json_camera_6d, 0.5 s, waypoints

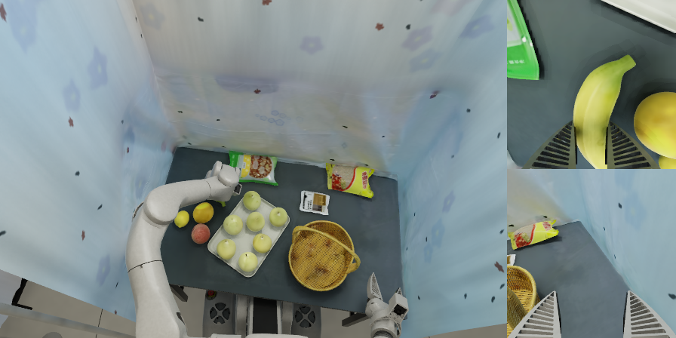R 442 388 1191, 34 -34 88, 86 49 -14, 85. L -194 89 1461, -31 21 93, -23 93 -29, 38. Camera 1374, 1 -48 -87
{"right": {"position": [0.442, 0.388, 1.191], "rotation": [0.379, -0.805, -0.457, 0.861, 0.487, -0.144], "gripper": 0.085}, "left": {"position": [-0.194, 0.089, 1.461], "rotation": [0.921, 0.306, 0.241, -0.233, 0.929, -0.288], "gripper": 0.038}}

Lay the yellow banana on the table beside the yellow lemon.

{"right": {"position": [0.442, 0.388, 1.191], "rotation": [0.378, -0.805, -0.458, 0.862, 0.487, -0.143], "gripper": 0.086}, "left": {"position": [-0.195, 0.095, 1.472], "rotation": [0.921, 0.308, 0.240, -0.236, 0.928, -0.287], "gripper": 0.032}}
